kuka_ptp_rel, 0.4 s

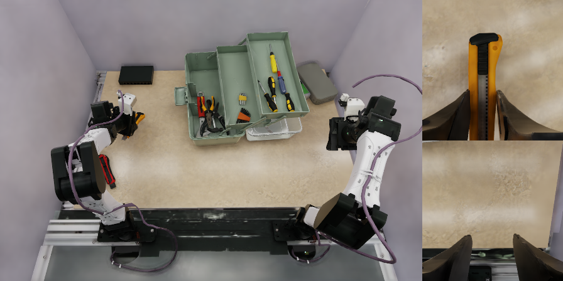R joints -28 72 73 -65 -13 -26, 236 -409 216, 48 0 -88, 0 -100 0, 46. L joints 13 95 50 2 25 23, 410 333 77, 72 -27 -64, -36 -93 -1, 30. Camera -161 15 972, 48 -1 -88, -1 -100 0

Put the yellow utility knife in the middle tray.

R: GRIP(47.4)
L: PTP_REL {A1 -10.50, A2 -4.21, A3 5.72, A4 -6.77, A5 -11.00, A6 -6.62}
L: GRIP(0.0)
